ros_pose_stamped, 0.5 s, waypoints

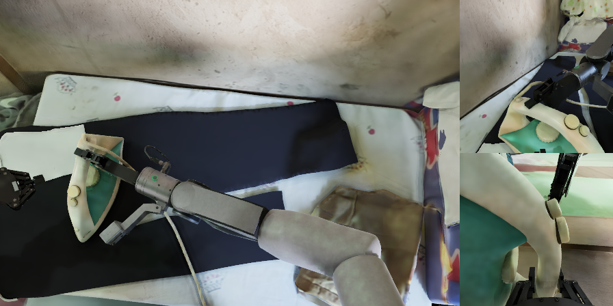R 396 365 114, 32 95 -5, 0 6 100, 27. L 333 444 119, 52 -78 -34, -84 -55 -1, 0. Camera 171 29 948, 30 3 -95, 11 -99 0
right_pose: {position: {x: 0.3962, y: 0.3650, z: 0.1139}, orientation: {x: 0.110, y: 0.717, z: 0.678, w: 0.117}}
right_gripper: {position: 0.0274}
left_pose: {position: {x: 0.3331, y: 0.4442, z: 0.1186}, orientation: {x: 0.719, y: -0.392, z: 0.508, w: 0.268}}
left_gripper: {position: 0.0000}

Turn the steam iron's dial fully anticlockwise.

right_pose: {position: {x: 0.3944, y: 0.3688, z: 0.1068}, orientation: {x: 0.110, y: 0.713, z: 0.682, w: 0.115}}
right_gripper: {position: 0.0000}
left_pose: {position: {x: 0.3364, y: 0.4339, z: 0.1071}, orientation: {x: 0.719, y: -0.393, z: 0.505, w: 0.271}}
